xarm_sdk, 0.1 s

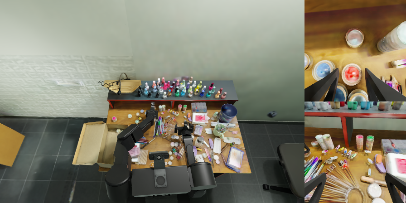R 447 -225 124, 93 1 -37, 1 -100 -1, 99. L 608 6 33, 56 -9 -83, -17 -98 -1, 44. Camera -109 28 1403, 52 -2 -85, -6 -100 -2
right.set_servo_cartesian([446.8, -225.1, 124.1, -179.1, -68.5, -0.4])
right.set_gripper_position(843)
left.set_servo_cartesian([608.1, 6.0, 33.2, -179.1, -34.2, -10.5])
left.set_gripper_position(374)

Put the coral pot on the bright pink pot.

left.set_servo_cartesian([607.6, 6.6, 26.3, -179.4, -33.8, -9.8])
left.set_gripper_position(376)
